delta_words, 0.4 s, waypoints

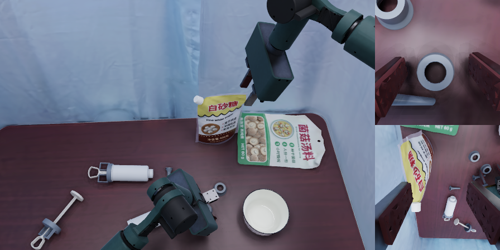R 140 643 492, -24 97 -2, 10 1 -100, 44. L 51 892 298, 38 91 17, 42 -1 -91, 51. Camera 918, 0 85 53, 100 0 0

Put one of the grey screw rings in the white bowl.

R right 0 open 1 L down 3 tipaway 0 close 51
